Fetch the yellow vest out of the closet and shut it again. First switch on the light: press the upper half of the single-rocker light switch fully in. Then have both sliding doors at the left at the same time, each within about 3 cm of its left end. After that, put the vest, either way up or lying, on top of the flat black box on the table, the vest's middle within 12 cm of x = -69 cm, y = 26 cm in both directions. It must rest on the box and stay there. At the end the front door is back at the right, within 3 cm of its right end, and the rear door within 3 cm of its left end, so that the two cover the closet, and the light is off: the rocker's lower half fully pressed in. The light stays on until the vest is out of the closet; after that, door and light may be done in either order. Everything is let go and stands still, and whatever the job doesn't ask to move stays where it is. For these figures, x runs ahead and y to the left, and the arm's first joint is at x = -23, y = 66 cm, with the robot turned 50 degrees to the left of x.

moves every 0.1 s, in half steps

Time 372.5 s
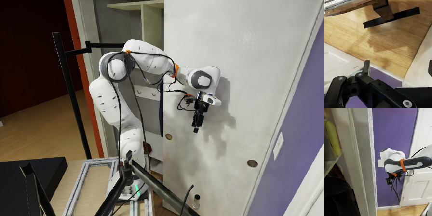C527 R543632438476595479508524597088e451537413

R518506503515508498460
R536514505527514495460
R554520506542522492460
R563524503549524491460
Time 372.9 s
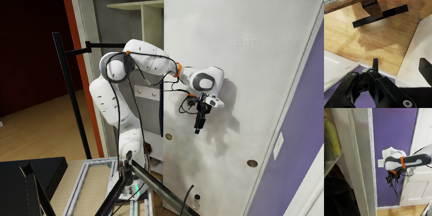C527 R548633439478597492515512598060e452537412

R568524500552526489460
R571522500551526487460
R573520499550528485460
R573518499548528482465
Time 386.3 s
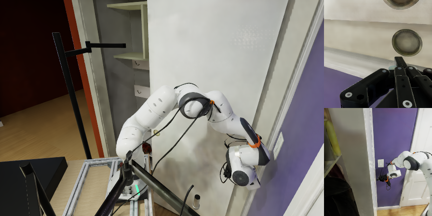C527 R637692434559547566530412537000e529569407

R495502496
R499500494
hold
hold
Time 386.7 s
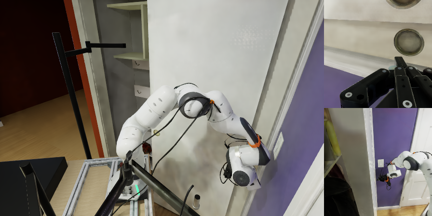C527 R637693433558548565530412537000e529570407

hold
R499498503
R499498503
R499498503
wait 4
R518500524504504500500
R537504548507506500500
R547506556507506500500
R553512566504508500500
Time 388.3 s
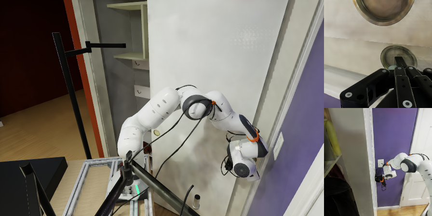C527 R644693448558546567531411534000e532574412

R523510507500508500500
R519508504502508499500
R518506505502508499500
R507508512500506500500
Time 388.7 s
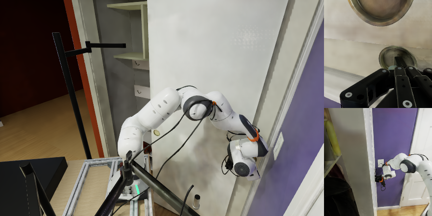C527 R645693449559546567531411533000e532575413

R496508519
R486508523
R477506527
R465504531
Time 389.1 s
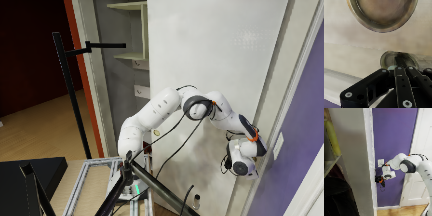C527 R645694450559546566532411533000e532575414

R457500537500502500500
R452496540
R442494543500498500500
R434494549
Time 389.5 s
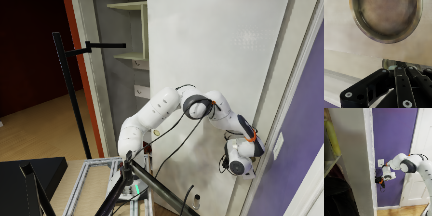C527 R642695451560546565533411532000e532574414

R430494551
R412494560497490499500
R399494568497484499500
R384494578496480498500
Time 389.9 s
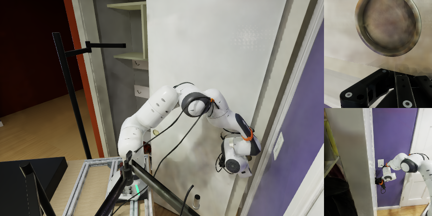C527 R637695454559547566531412534000e530571415

R368494587497476499500
R380494580500480500500
R370494586500478500500
R363494591500476500500
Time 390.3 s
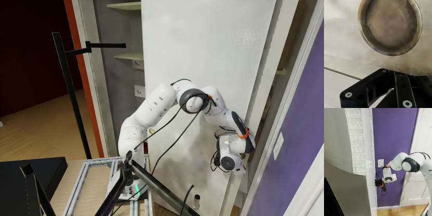C527 R628695459556548568529412538000e527568416

R382494579502480499500
R377494582502478499500
R372494585502478499500
R366494587502478499500
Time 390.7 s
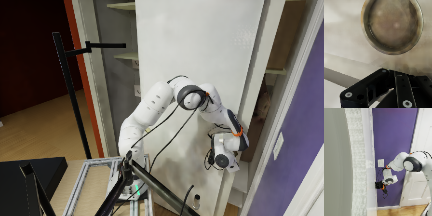C527 R618695465551549571527413541000e524564417

R359494591502478499500
R380492580503482498500
R375492583504480500500
R369492585504480500500
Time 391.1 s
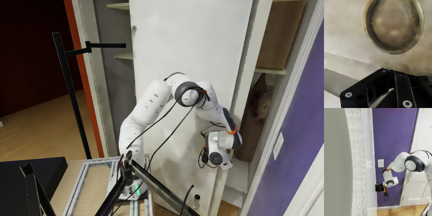C527 R607695471546550573524413543000e521561418

R366492587504482500500
R361492590504482500500
R381492577504484500500
R376492580504484500500
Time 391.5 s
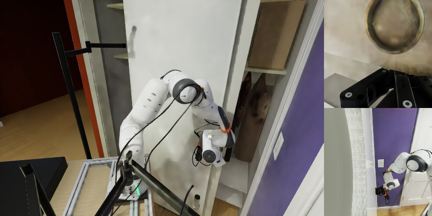C527 R597695477543550575523413544000e518558420

R371492584504484500500
R366492584504484500500
R359492588504482500500
R381492577504484500500
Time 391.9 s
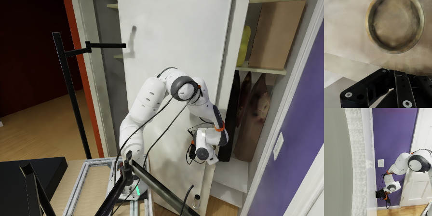C527 R586695483540550577522413545000e515556421

R376492580503484501500
R371490581503484501500
R366490584503484501500
R359490588504482500500
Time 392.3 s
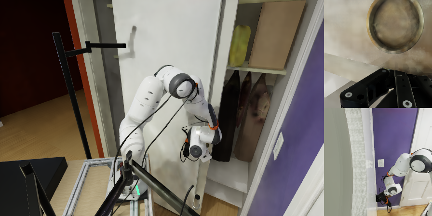C527 R576695488537550578521414546000e512554423

R381490577504484500500
R376490578504482500500
R371490581506482501500
R368490583504482500500
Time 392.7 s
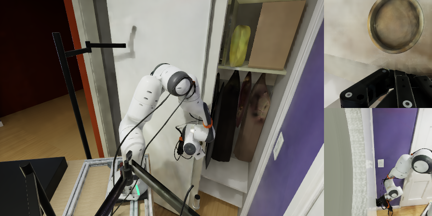C527 R565695494533551580521414546000e509552425

R363490586504482500500
R357488588504480500500
R378488577504482500500
R375488579506480501500
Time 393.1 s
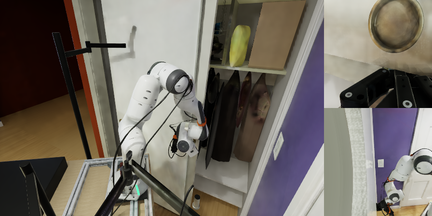C527 R554695500530551581520414547000e506551428

R373488580506480501500
R368488583506480501500
R363488583507480500500
R358488587507480500500
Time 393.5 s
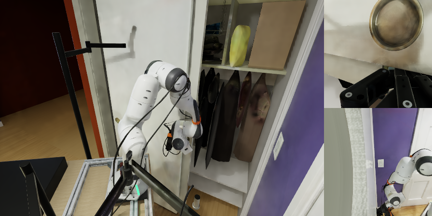C527 R543695506525551582519414548000e503550430

R360488586507480500500
R363488583507480500500
R374488577507480500500
R384486571507484500500
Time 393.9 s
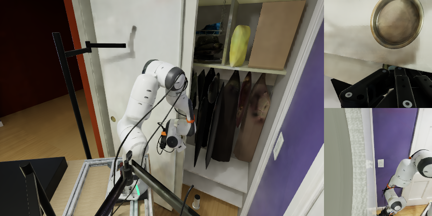C527 R530695513520551584517414548000e501550433

R405486560507486500500
R422486549506490499500
R447486510502496496500
R469488473499502494500
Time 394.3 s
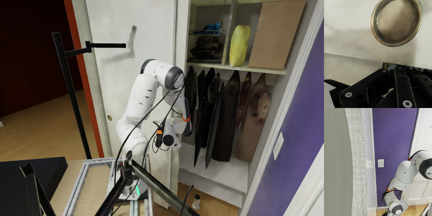C527 R521695517516551585516414549000e499550435

R499488442495508492500
R525486416494512490500
R557484414494516487500
R581482418496516486500
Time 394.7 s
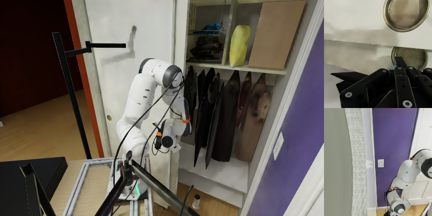C527 R524696509520553582517415551000e498548433

R588482426497514488500
R593484449500512488500
R595488471500510488500
R595488490501508490500
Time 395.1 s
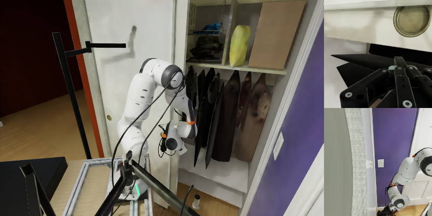C527 R537694502527553581517415550000e499548430

R574492527504504491500
R553500554505502492500
R516510556
R489514550500500500500
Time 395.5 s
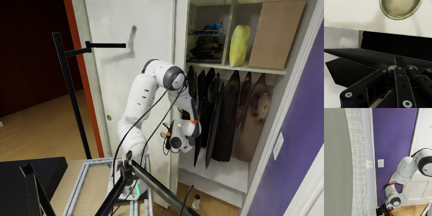C527 R544692508529549582514413547000e501549431

R469514541
R462512533
R460508527496500498500
R459506526
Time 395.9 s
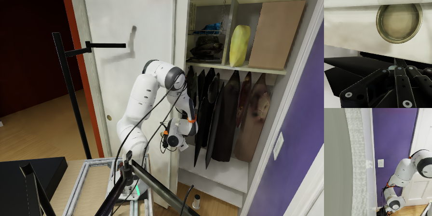C527 R539693514527549583515413546000e501550433

R452504525497500499500
R438504529498496501500
R417504538499492503500
R400504548500488504500
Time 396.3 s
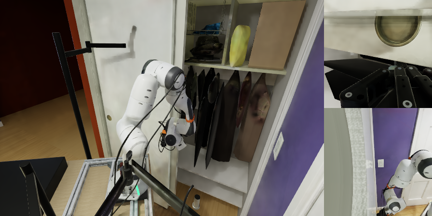C527 R535693516528549583517413546000e500550434

R389502553501484506500
R383502555503482508500
R428500524500492507500
R476496492500504507500
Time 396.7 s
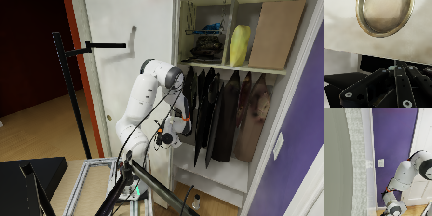C527 R525694522521549585517413546000e499550436

R517494463499512506500
R552466429503522508500
R569438407506526510500
R562392407517524515500
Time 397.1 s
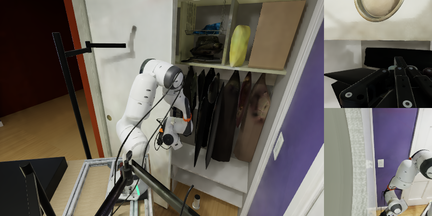C527 R531692515525549583526414543000e497548433

R547354416525522517500
R522374441522514512500
R503410460513508506500
R490448473507504500500
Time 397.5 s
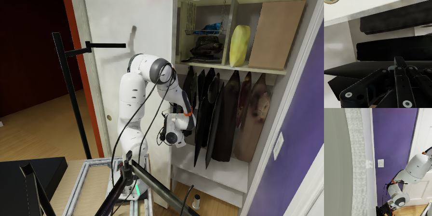C527 R536677508528544586534412534000e485541425

R488476481
R489490486
R492492491
R496492493
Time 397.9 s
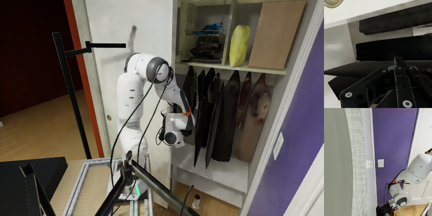C527 R535676507528543586535412533000e483540424

R500490496
R502490496
R503494498
R503496498
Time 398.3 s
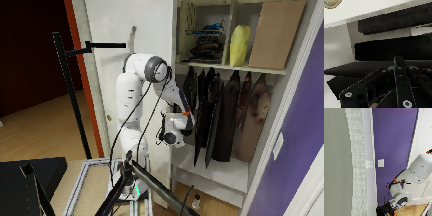C527 R535675506528542586534412532000e481539423

hold
hold
hold
hold
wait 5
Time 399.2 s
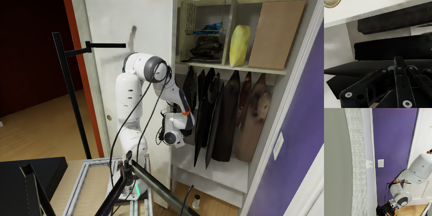C527 R535674506529542586534412532000e481539423

R523472502507506507540
R543442504515510512540
R566404503524514516540
R581376501528516518540
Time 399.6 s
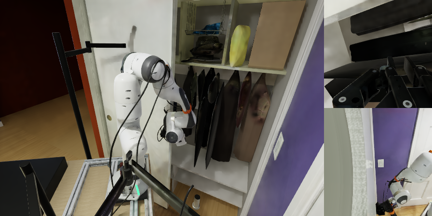C527 R540668507530538588542412523027e478538421

R587358495532516520540
R585352492532516520540
R580350488533516522540
R574350486531514523538
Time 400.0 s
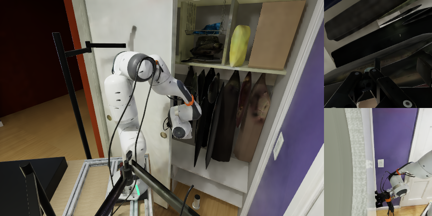C527 R553648506535527590553415505064e468537416

R569350482532512525528
R568350481532512525519
R566350477532512525510
R565352476532510525500
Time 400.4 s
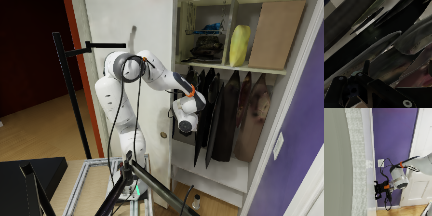C527 R563627503538517591563423488088e459536411

R561350473533508526500
R560350472533508526500
R558350468533506526500
R557350467533506526500
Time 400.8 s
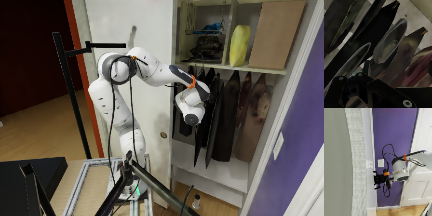C527 R571606499541507591572436473088e452537408

R556350465533506526500
R555352463533504526500
R553352460533504526500
R552352458530502526500
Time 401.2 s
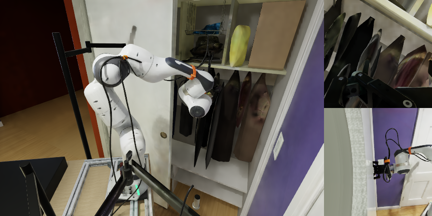C527 R579584494544497590578451461088e447537405

R551352456530502526500
R551352456530502526500
R552352455531502527500
R555354456531504527500
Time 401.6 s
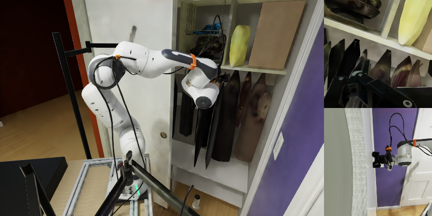C527 R585562487546488588583469453088e445538403

R559356458530504526500
R563358461530506526500
R575366477529508527500
R585372489527512528500
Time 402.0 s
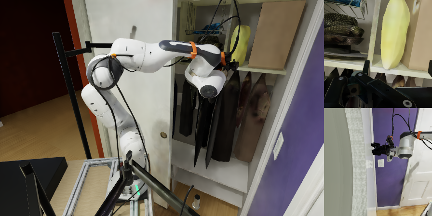C527 R590541482549480585585487448088e445538403

R574412498520510521500
R560452505514508515500
R546484509508506509500
R538500507505504508500
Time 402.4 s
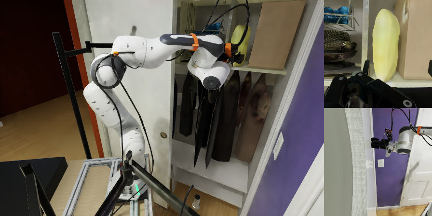C527 R595533482551478583584494446088e447537404

R534500505504504507500
R528496504503504505500
R523496502
R515496502
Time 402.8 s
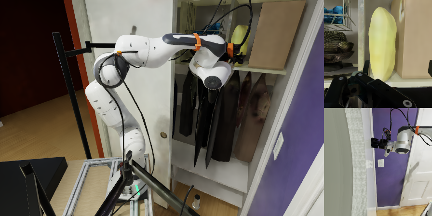C527 R598533483553478582584497445088e450537404

R509498499
R503498498
R500498496
R497500495
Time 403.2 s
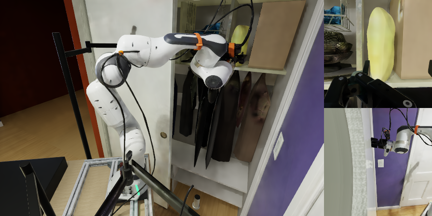C527 R599532483553478582583497445088e451537405

R496500498
R494500499
R494500499
R494502499
R494502499
R494502499
R494502499
R509490522498502501500
R524480546
R532474558497504502500
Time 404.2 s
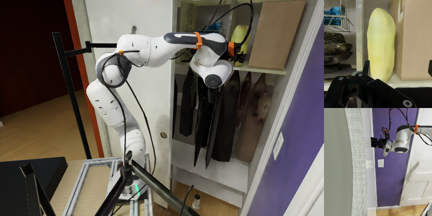C527 R599531485554478581583497444088e452537405

R545468576497506502500
R557466583498506504500
R563464585499506506500
R565462589499508506500
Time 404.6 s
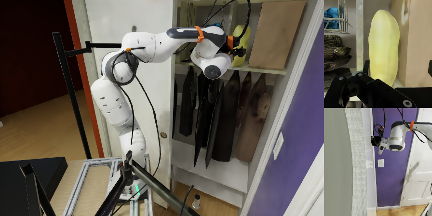C527 R603526495556481580582497442088e458536408

R565460589499508506500
R562458584499508506500
R552466564500506504500
R555452572500506504500
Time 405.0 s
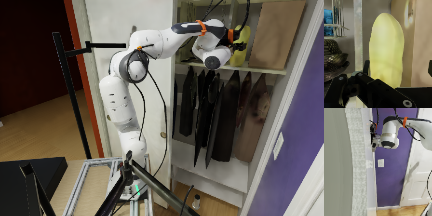C527 R608521506559482579580498440088e466536413

R558436584501508506500
R551446570500506504500
R542464552
R536486527
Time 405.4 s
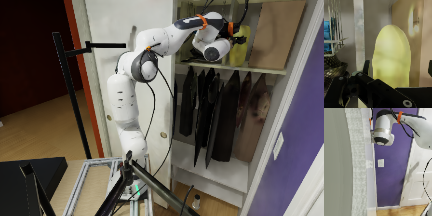C527 R611514515561483577578500438088e473537417

R531498509
R525500506
R519500504
R515500505
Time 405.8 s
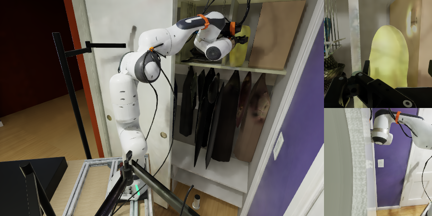C527 R614513515562483577578500437088e476538418

R509502504
R506502501
hold
hold
